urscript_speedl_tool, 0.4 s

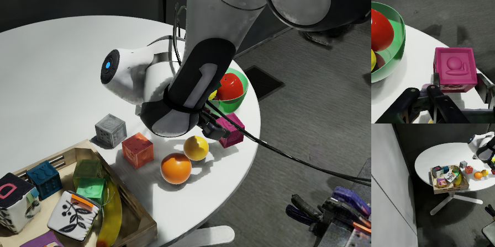R 82 738 793, 65 70 29, 41 0 -91, 51. Camera 824, 0 68 74, 100 0 0

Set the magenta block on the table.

speedl(in_tool([-0.046, -0.007, 0.038, 0.00, 0.01, 0.00]), a=5)
rq_move(220)
